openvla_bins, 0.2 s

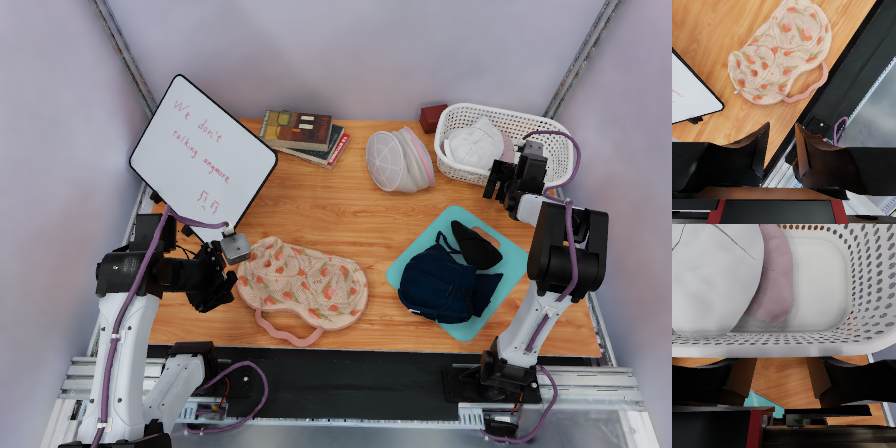R 450 -89 1111, 22 -35 91, 96 23 -15, 76. L -213 125 818, 56 13 82, 49 74 -46, 37. Camera 955, -1 -51 -86

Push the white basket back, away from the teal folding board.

129 127 129 128 128 128 232 128 128 128 128 128 128 114
